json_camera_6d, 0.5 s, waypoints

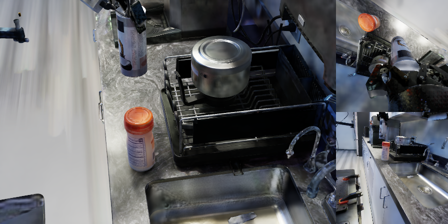R -88 -226 1231, 27 59 76, -59 -52 62, 75. Camera 957, -1 -75 -66
{"arm": {"position": [-0.088, -0.226, 1.231], "rotation": [-0.760, 0.613, -0.214, -0.592, -0.520, 0.616], "gripper": 0.075}}

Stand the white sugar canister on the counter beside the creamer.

{"arm": {"position": [-0.099, -0.139, 1.321], "rotation": [-0.752, 0.631, -0.191, -0.594, -0.524, 0.611], "gripper": 0.035}}
